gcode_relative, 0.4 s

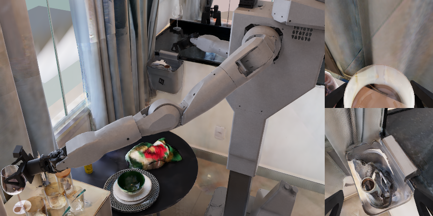R 671 -628 278, 75 -33 -57, -40 -91 -1, 88. L 747 866 362, 86 42 -31, 44 -90 0, 76. Base. Camera -199 1527 1349, 34 -75 -56, -91 -42 0

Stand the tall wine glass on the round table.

T1 G91 G1 X0.0 Y0.0 Z0.0 A0.0 B0.0 C0.0 S90.0
T2 G91 G1 X-1.4 Y-4.4 Z14.5 A-0.8 B1.8 C-0.6 S71.5
